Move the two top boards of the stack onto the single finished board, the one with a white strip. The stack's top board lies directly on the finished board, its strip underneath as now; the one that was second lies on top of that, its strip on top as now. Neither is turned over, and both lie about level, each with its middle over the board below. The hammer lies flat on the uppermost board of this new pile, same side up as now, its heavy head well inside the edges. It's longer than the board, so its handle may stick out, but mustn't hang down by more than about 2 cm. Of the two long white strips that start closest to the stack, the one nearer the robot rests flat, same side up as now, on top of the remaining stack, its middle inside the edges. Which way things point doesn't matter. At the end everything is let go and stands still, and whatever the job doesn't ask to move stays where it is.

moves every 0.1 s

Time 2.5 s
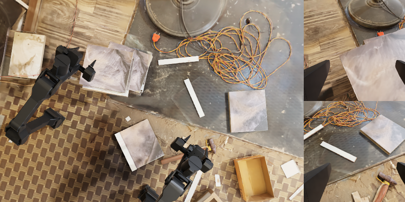C587 R553814220546565560579501438087 L433810316547563562579500439086

R492501510500496500494 L494499492505504502500
R484502519501492501494 L488498484509508504500
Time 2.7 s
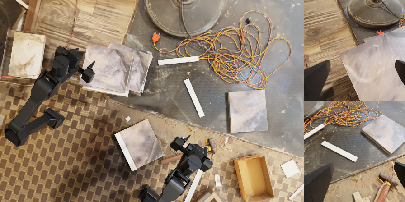C587 R551815222544565562580501441079 L431810313548561563577504437086

R472503534501486501490 L480496474518514507493
R464503544501482502491 L474496467524518509493
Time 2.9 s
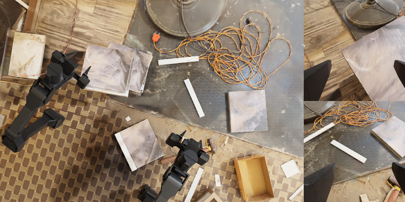C587 R545816230537565566586503449069 L427809308552555565570516430078

R457504552501479502484 L473500465528519512491
R455504553501480502494 L474502466529517513500
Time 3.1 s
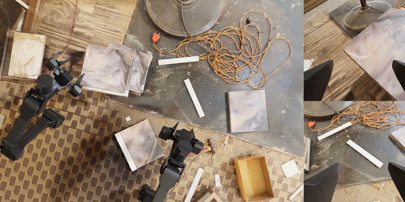C587 R536817240526565571592505462057 L421809301557546568558536427073

R455505553501481502481 L477506469531514514491
R455504553501481502500 L478509472532513514500
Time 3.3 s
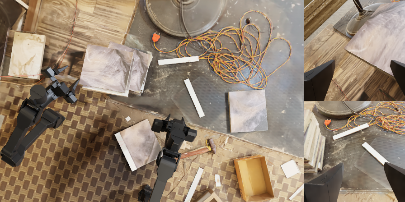C587 R527818251516565574596506474045 L416810295560536571547557432068

R456503553501482502480 L482514477532511515491
R455503553501483502500 L485515481532509516500
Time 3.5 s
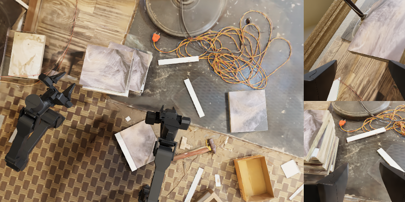C587 R518819262505565576599508486033 L413812290563525574535576445064

R456503553501485502481 L493518491532507517491
R456503553501485502500 L498520498532506517500
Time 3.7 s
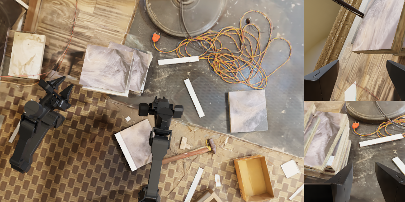C587 R509820272496565576600509497021 L412816288564515576523590463058

R455502553501486502481 L507522508531506516493
R456503552500487503500 L512523516529506516500
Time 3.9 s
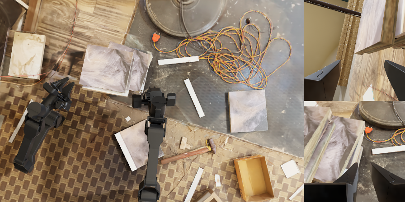C587 R500821283488564576599511507008 L413821290565506575511598482055

R457506544500489502490 L513518517522505512500
R459507538500491502505 L512514515516504508500
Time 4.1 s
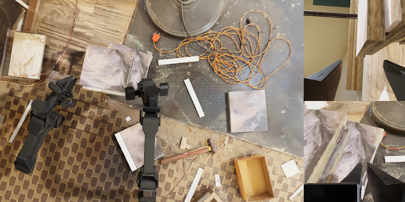C587 R492822292481564574598512514003 L416824294568501573503600496054

R466509524500495501495 L507506508508502503500
R473510513 L502502503503500501500
